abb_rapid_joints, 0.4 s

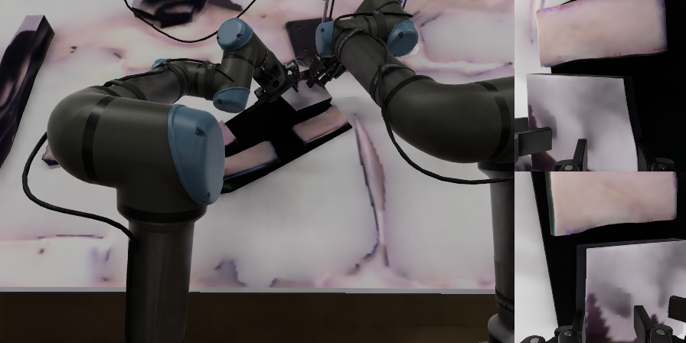R joints -79 -141 -59 -72 120 -196, 776 -160 69, -15 48 -86, -42 76 50, 44. L joints -101 -133 -80 -36 67 138, 736 -77 70, 22 -45 -87, -38 78 -50, 44. Camera 1 -1 862, 51 1 -86, 1 -100 -1
T_ROB_R: MoveAbsJ [-79.0,-141.1,-58.6,-71.9,119.7,-196.3], vmax, fine, tool0;
T_ROB_R: g_MoveTo 44.2;
T_ROB_L: MoveAbsJ [-101.1,-133.3,-80.3,-35.6,66.9,138.0], vmax, fine, tool0;
T_ROB_L: g_MoveTo 44.4;

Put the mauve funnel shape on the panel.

T_ROB_R: MoveAbsJ [-79.0,-143.1,-57.9,-71.1,119.8,-196.7], vmax, fine, tool0;
T_ROB_R: g_MoveTo 44.0;
T_ROB_L: MoveAbsJ [-101.0,-135.5,-79.9,-33.9,66.8,138.1], vmax, fine, tool0;
T_ROB_L: g_MoveTo 44.0;
